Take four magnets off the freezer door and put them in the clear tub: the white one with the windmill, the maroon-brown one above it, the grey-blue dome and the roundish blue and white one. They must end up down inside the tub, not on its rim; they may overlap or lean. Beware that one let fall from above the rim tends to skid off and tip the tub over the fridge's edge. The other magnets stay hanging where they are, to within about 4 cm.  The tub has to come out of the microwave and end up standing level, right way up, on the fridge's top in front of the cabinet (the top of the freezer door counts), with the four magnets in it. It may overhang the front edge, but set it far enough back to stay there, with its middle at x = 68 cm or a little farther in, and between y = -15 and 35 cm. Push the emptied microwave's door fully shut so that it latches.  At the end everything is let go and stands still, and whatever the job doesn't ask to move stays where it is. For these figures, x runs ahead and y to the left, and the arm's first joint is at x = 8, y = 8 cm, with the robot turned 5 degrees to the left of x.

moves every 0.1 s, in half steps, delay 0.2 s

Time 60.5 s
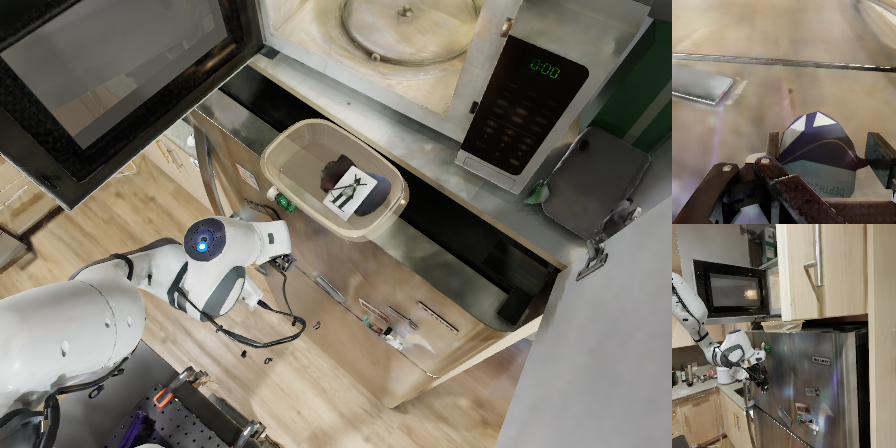C563 R466729348519592533418497557065e408605244

R492312400494508499490
R489310414494508499490
R488306428494508499490
R491302445494506499490
R491302455492504498490
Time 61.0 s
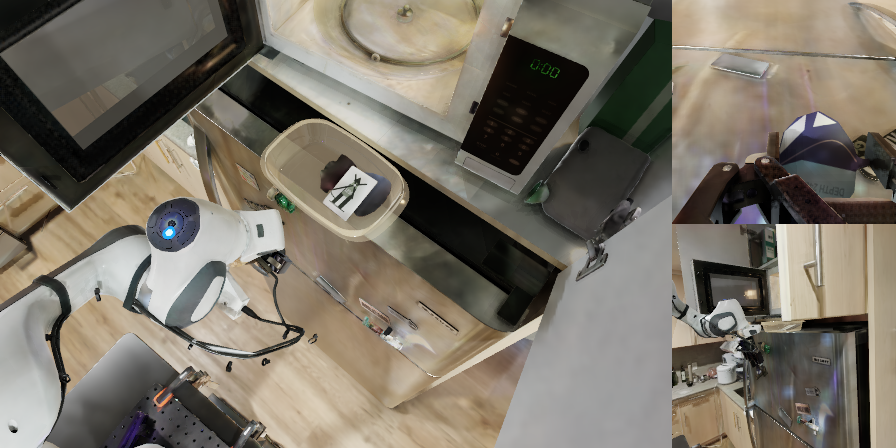C563 R467696334520593530420498560065e396604217

R493304466492504500490
R493304472489502502490
R496306479489502502490
R498306487489500504490
R504320499487498505490
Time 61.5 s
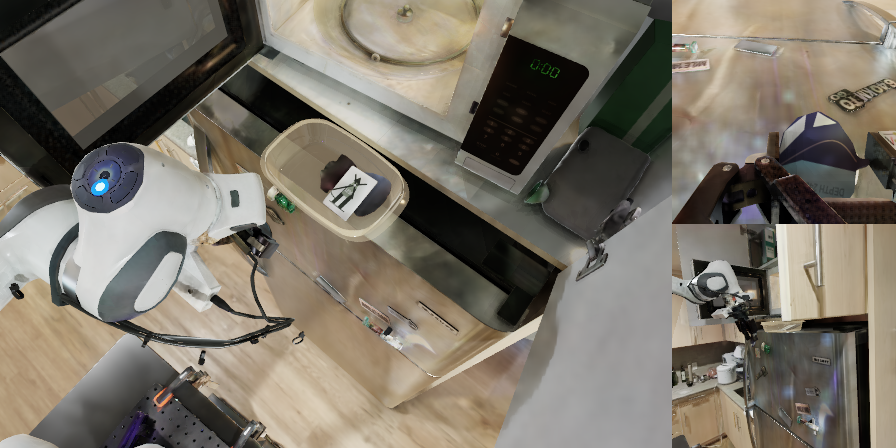C563 R466660327520594528421499561065e391606206

R510332512486498509490
R531372541481500514490
R548406565478504518490
R568448587474508519490
R580478600473510521490
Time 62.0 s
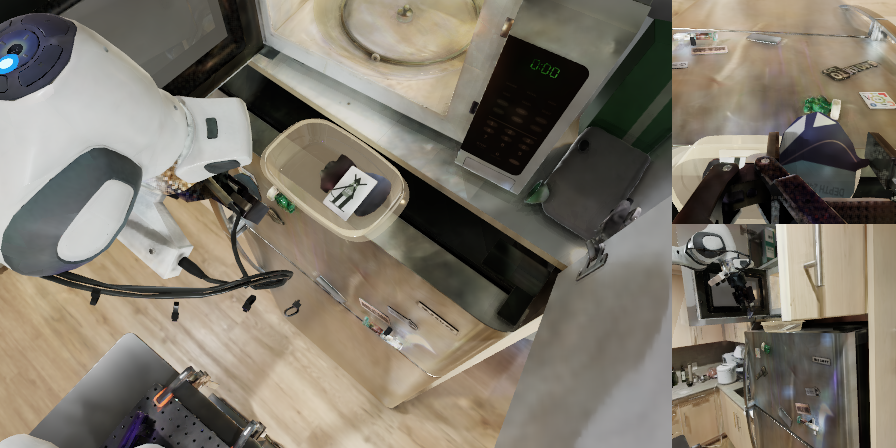C563 R467629326518595524421499562065e395605214

R582508600471510523490
R579524595471512525490
R564550578471510525490
R551572563473508525490
R531576539475506522490
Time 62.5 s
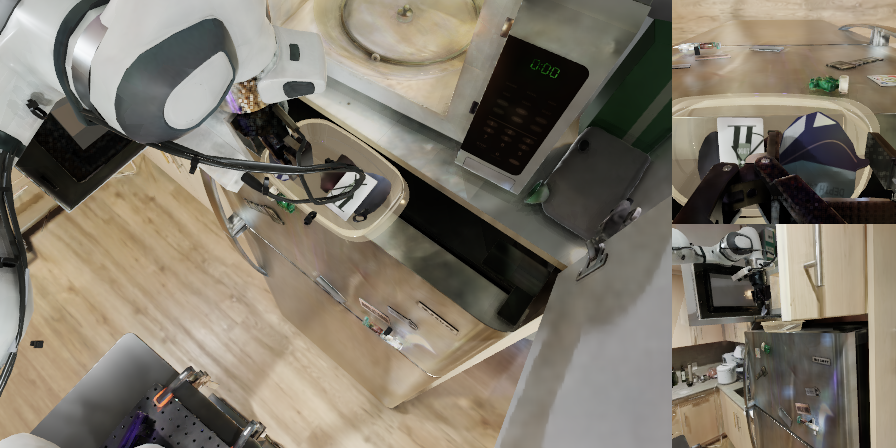C563 R480630341507599508425500566065e410605244

R514572519480504520490
R501550504487502516490
R495530497489502512490
R490506490494500509490
R488490487496500507490
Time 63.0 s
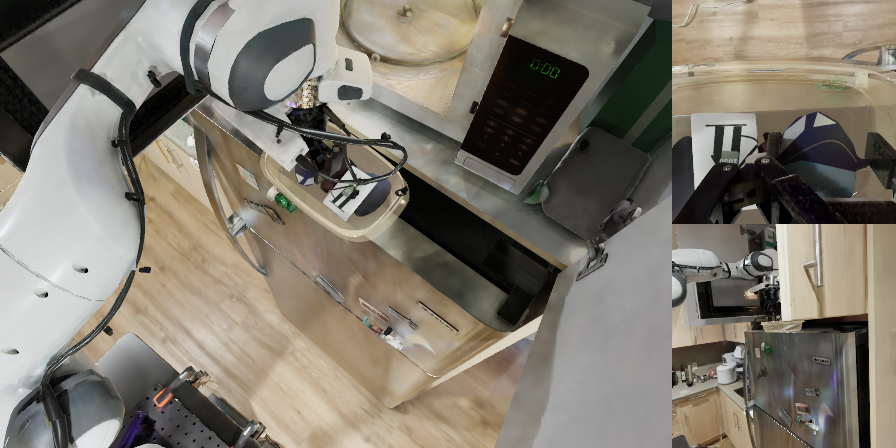C563 R486647349496600494427501568065e422614262

R488486487499500506490
R488486487
R490488490
R490488490
R492488490
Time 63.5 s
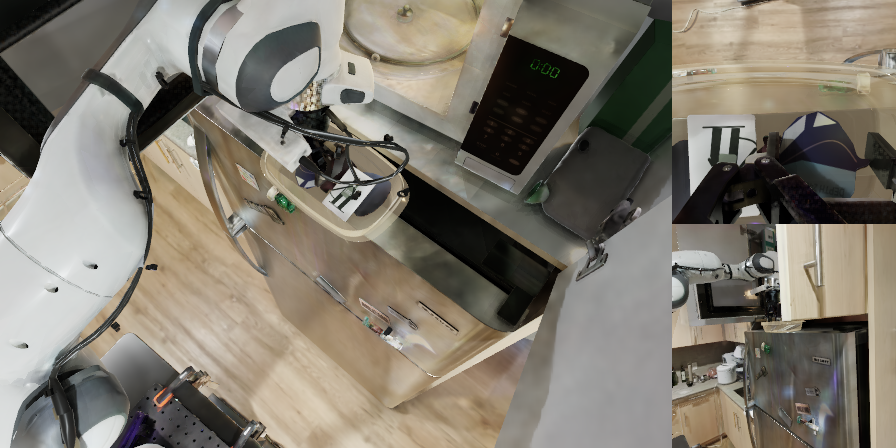C563 R486649349495600493427501568065e422614263

R495492495
R496496499
hold
hold
hold
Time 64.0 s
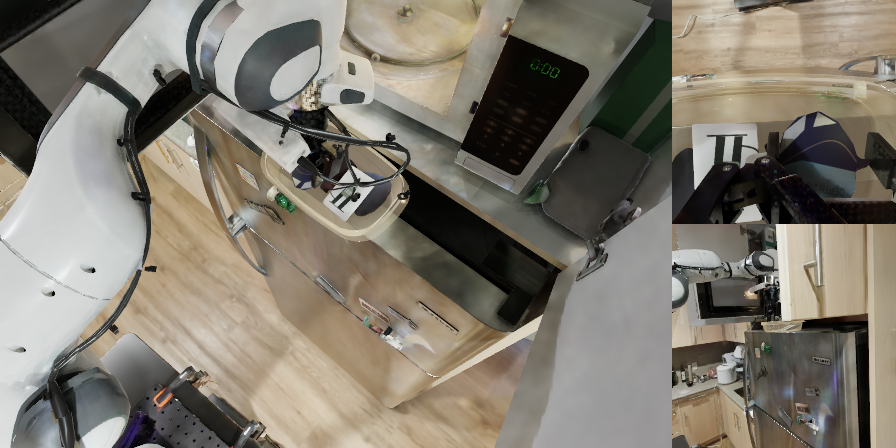C563 R485647347493599493427500568065e423614263

hold
hold
hold
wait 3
R502498500500502500515
R502500500500502500515
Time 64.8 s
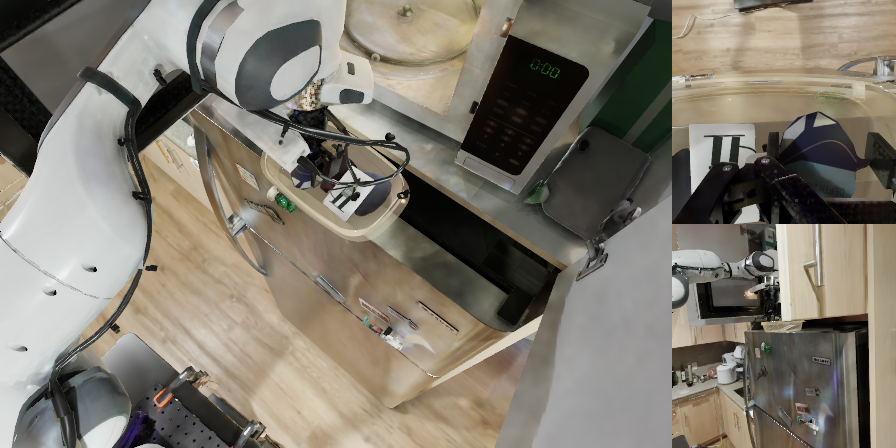C563 R485647347492599492427500568065e423615263

R502500500500502500515
R500500500498500500508
hold
hold
hold
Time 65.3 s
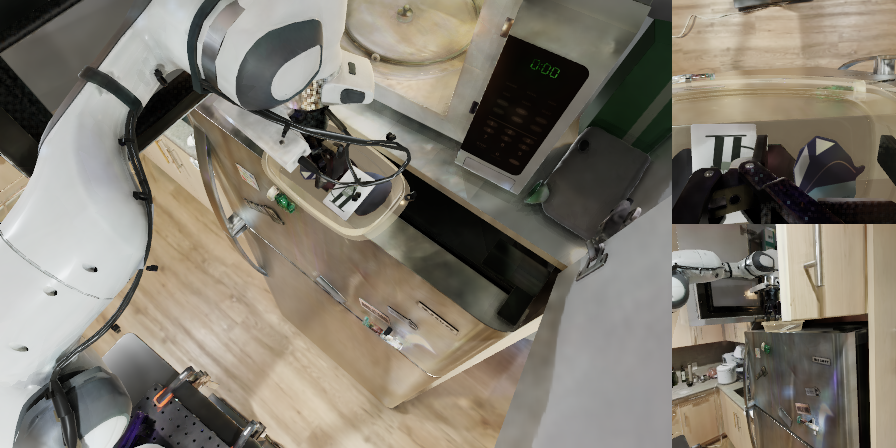C563 R485647347493599493427500568081e423615263

hold
hold
hold
hold
R499474496507494493460
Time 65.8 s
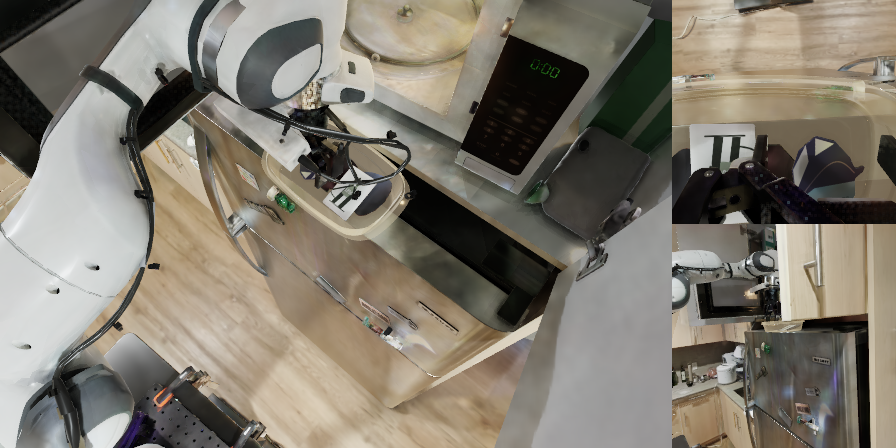C563 R485647347492599492427500568081e423615263

R497448493515488487460
R485424483527482477460
R472408468535476470460
R447422440535478470460
R427446418534480472460
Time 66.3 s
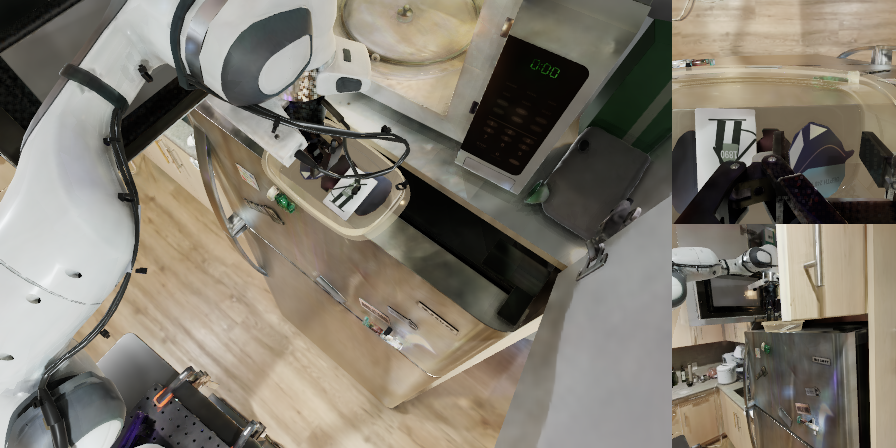C563 R485640349498600499424499565054e420613259

R408478400532484474462
R396502389532486474471
R379518380534486474481
R366526373536488473490
R351532368538490473500
